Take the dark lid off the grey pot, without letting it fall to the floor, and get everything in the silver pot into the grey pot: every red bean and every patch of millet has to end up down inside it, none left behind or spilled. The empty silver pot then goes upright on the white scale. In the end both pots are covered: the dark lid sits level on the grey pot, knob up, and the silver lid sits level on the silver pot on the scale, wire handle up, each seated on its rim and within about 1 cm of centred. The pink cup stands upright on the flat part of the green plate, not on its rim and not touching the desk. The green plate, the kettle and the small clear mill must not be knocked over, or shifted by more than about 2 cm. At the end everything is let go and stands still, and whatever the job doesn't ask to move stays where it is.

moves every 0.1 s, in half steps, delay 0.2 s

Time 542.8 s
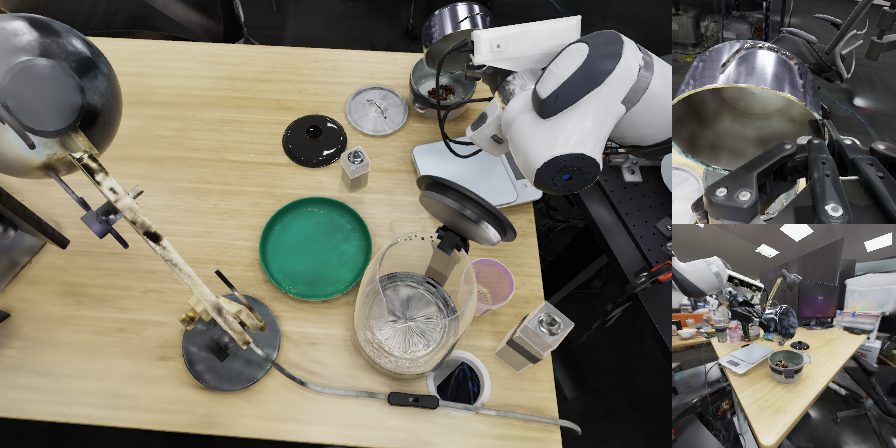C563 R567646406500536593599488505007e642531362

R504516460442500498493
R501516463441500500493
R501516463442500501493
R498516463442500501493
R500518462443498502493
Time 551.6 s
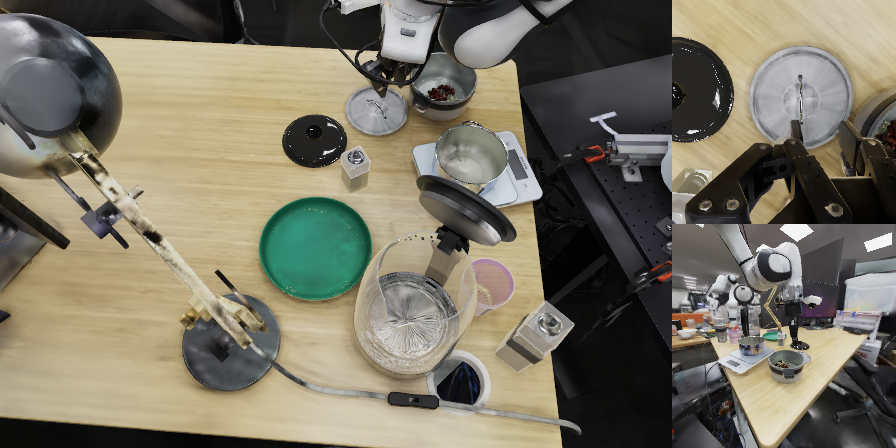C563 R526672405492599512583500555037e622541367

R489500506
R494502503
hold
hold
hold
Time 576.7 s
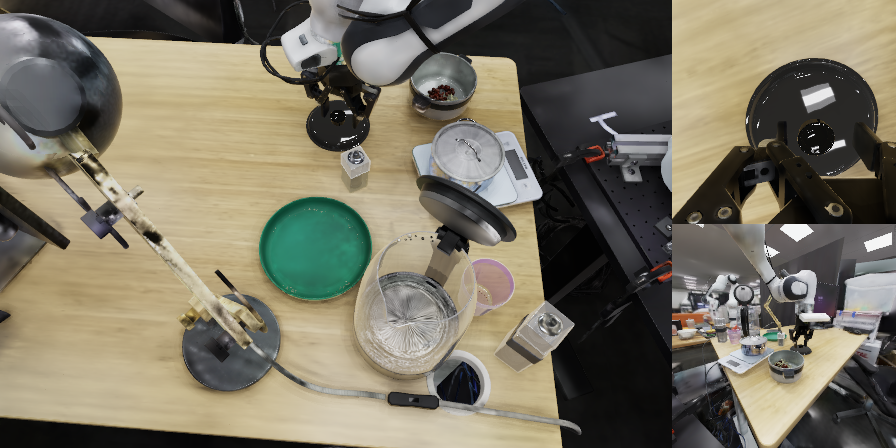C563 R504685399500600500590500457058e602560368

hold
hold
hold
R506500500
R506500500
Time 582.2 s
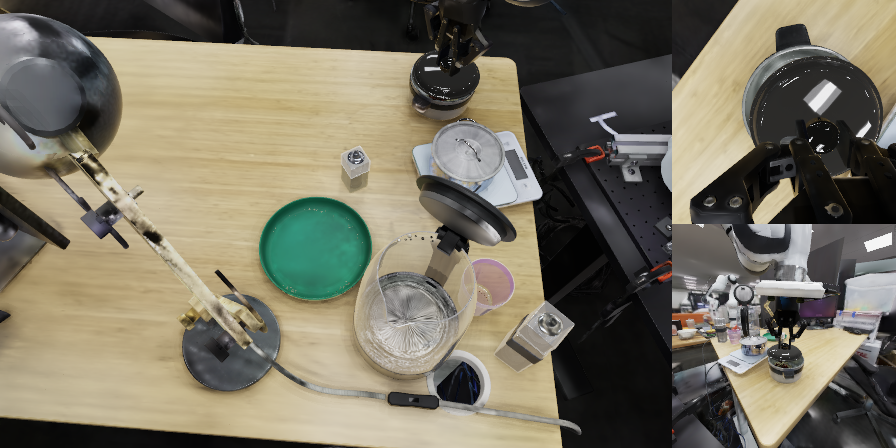C563 R552666412502600498559497419029e639532373

R485510508507504504490
R483506506506504505490
R483506506504504504490
R483504506504504504490
R486504503506504503490
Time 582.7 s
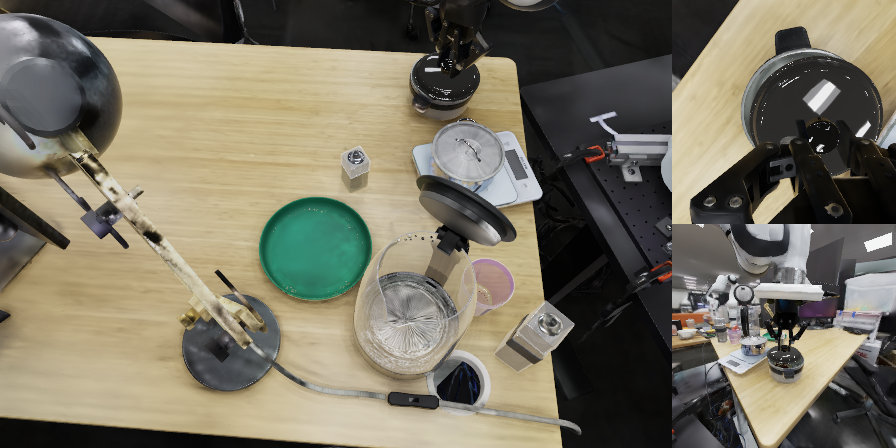C563 R552668413501600498559498419029e638533373

R490504502
R494502500
hold
hold
R502498504
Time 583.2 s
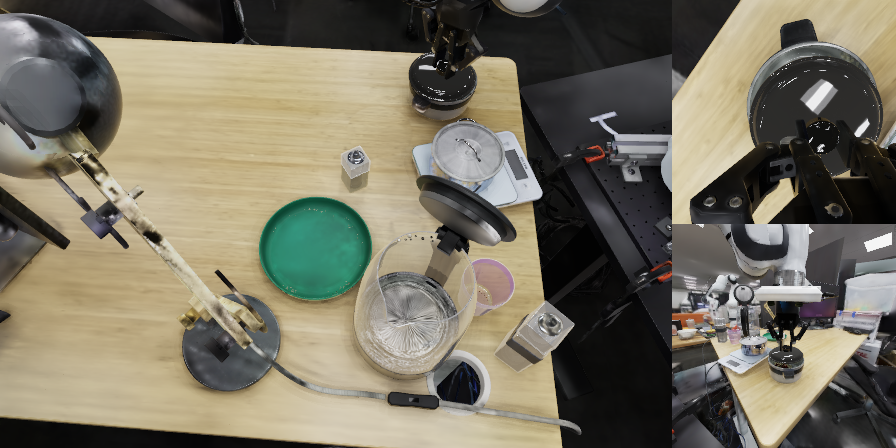C563 R550669413499600500557500418029e637533373

R502498504
R500498503
hold
hold
hold
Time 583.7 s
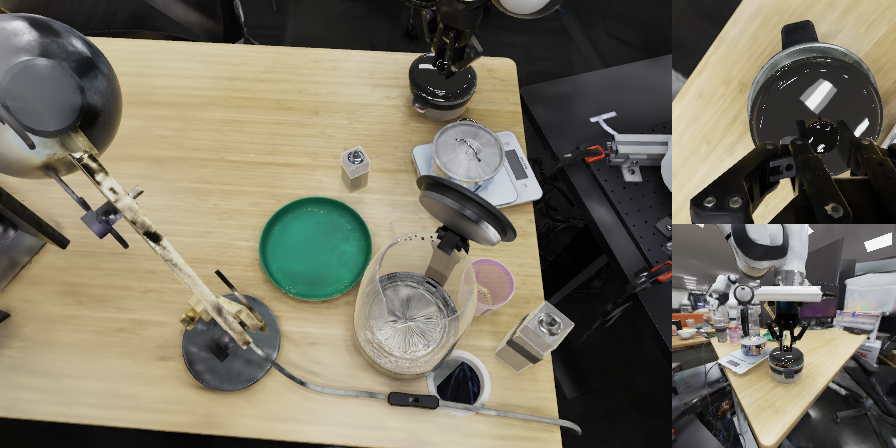C563 R551669413500600501557501418029e637533373

R504498504
R509498508
R513500512
R516500512
R513502509
R512504505
R511504502
R511504502
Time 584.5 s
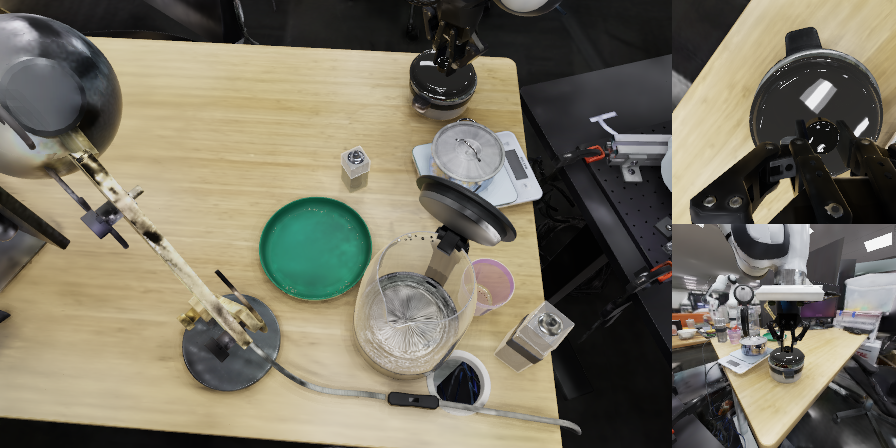C563 R551669415500600501557501418029e637533373

R510504501
R510504501
R510502501
R509502502
R507500501
R503498500
R501496499
R500496497
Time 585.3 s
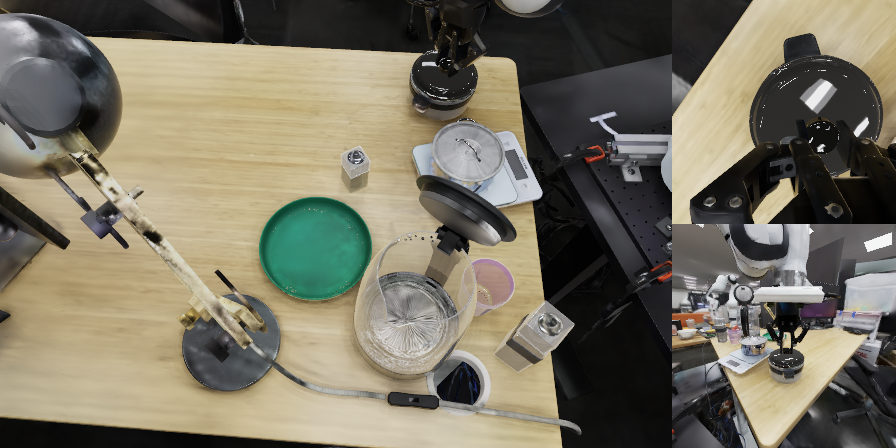C563 R552669415500600501557501418029e637533373

R500496497
R500496497
R501496496
hold
hold
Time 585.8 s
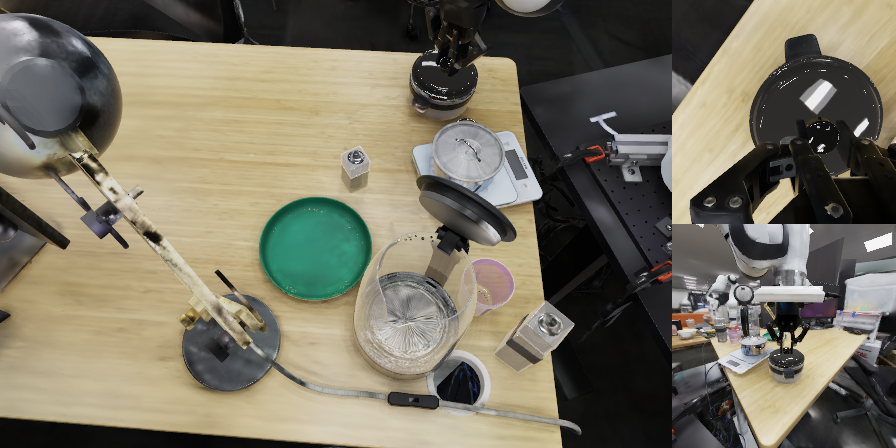C563 R552669415500600501557501418029e637533373

hold
hold
hold
hold
R500502500499500499520
R500502500499500499520
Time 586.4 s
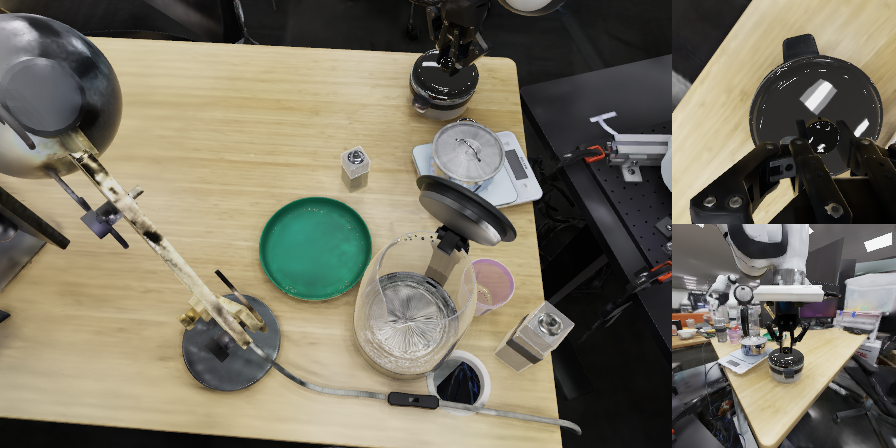C563 R553669415500600501557501418029e638533373

R500502500499500499520
R500502500499500499514
R500502500499500499506
hold
hold
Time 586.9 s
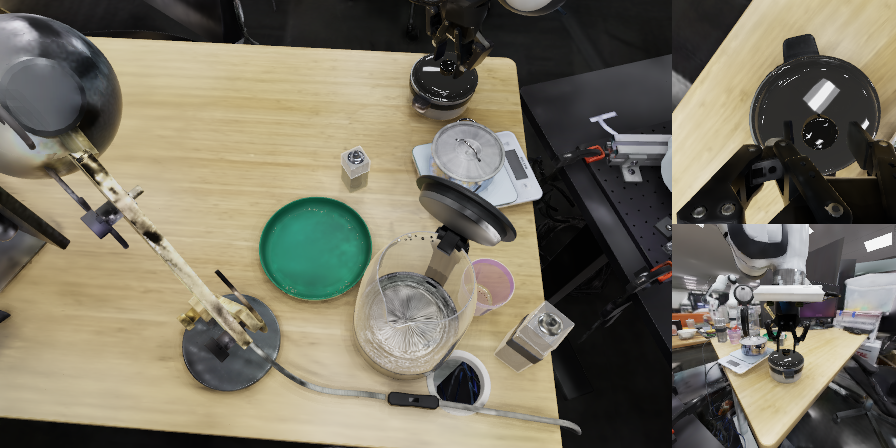C563 R553669415500600501557501418049e638533373

hold
hold
hold
hold
hold
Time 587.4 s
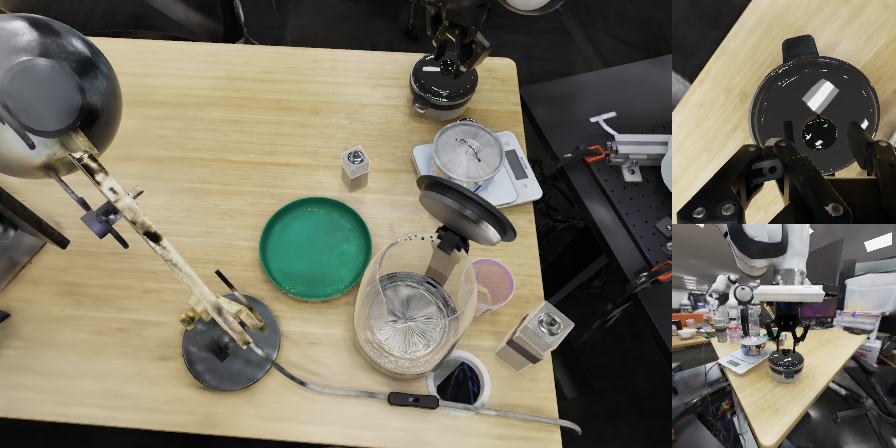C563 R553669415500600501557501418049e638533373

R497470494499504501539
R497440489500510503539
R497438459497520506537
R501444431499528507528
R508458409499530507520
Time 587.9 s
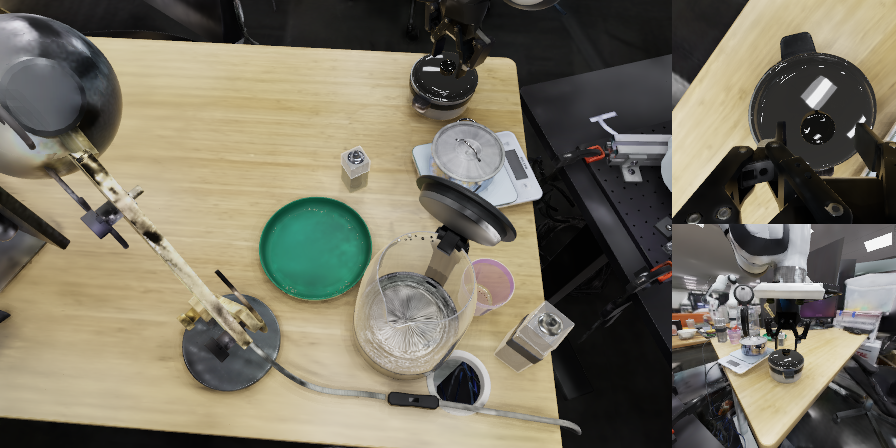C563 R552666414500600499555500417064e639532373

R514476426500522506512
R519488423500522506500
R518492421502524507500
R516494412503528508500
R513494427503522508500
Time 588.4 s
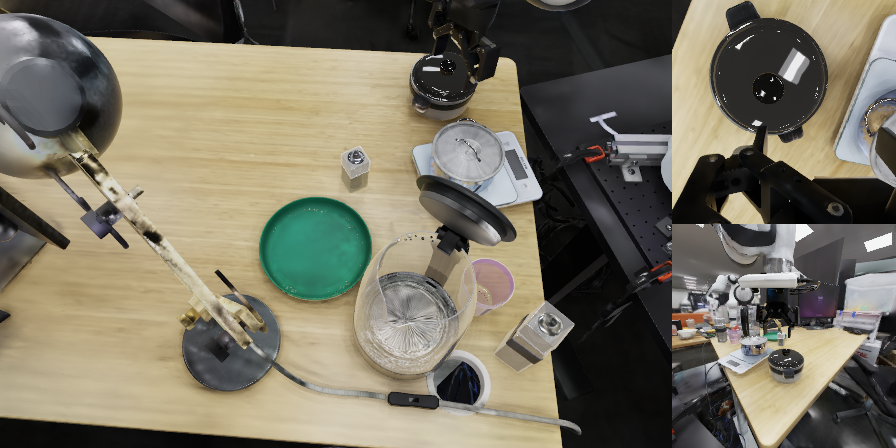C563 R551660401497600496542498409089e647530373

R512494424503522511500
R512494422503522511500
R513494412503524511500
R511494429503520511500
R514494426503520511500
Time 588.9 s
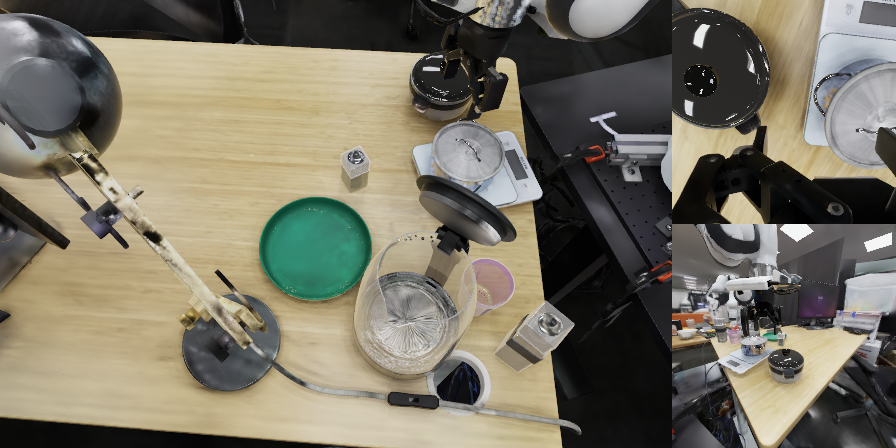C563 R552660386494600496529498404089e652528372

R515494424503522511500
R518492413503522514500
R517492429502518513500
R520490426502518513500
R522490425502520513500
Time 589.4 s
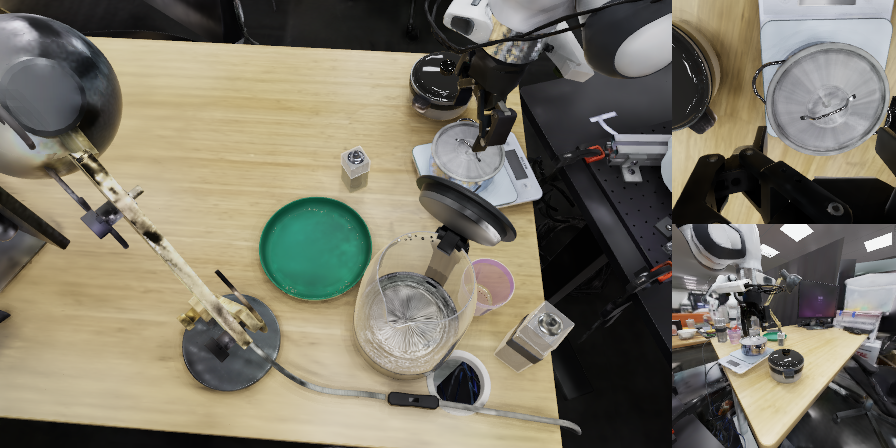C563 R554660371491600498517499401089e656528370

R525488414503522514500
R521490430502516513500
R521490427502516513500
R518492424502518513500
R519492414502520513500
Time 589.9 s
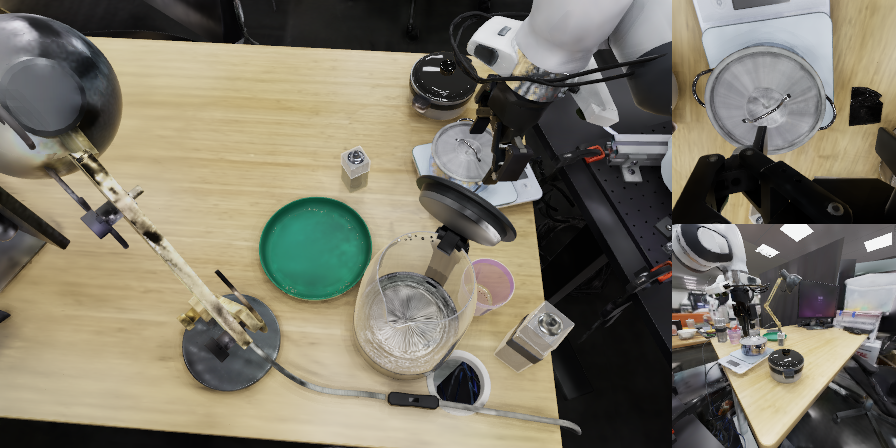C563 R556659356487599499506500400089e660527368

R517494429500516511500
R511496426500516511500
R505500423500520511500
R502502412500522511500
R500504429500516511500
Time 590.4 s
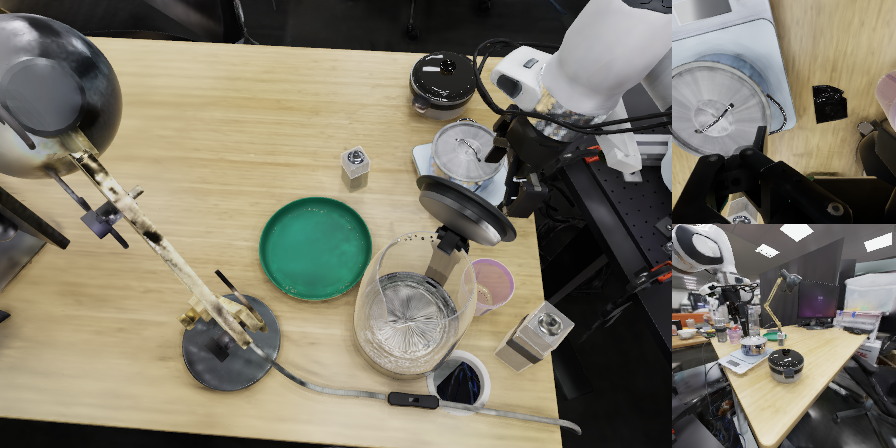C563 R559658342484599501496500400089e662527366

R493508425502516510500
R486512424502518510500
R481514417500518508500
R481514423500516508500
R482514434499514507500
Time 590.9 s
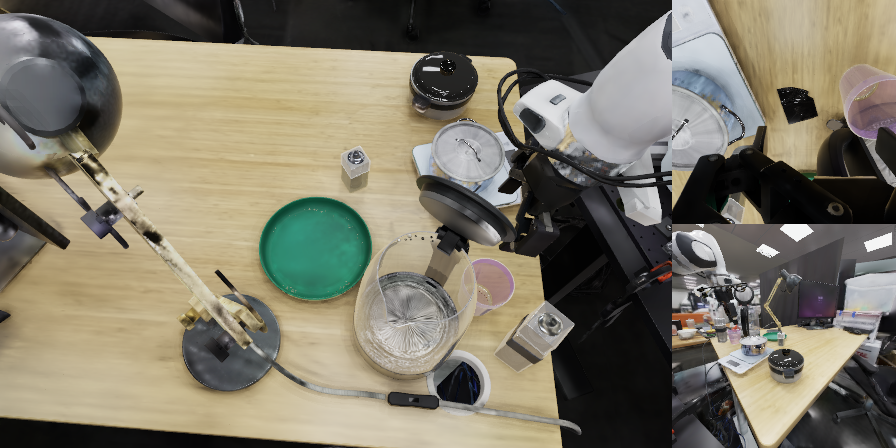C563 R560658329481598504485501401089e661527363

R484512444499512507500
R484512453500510506500
R487510458500508506500
R490508464500508506500
R492508468500506506500
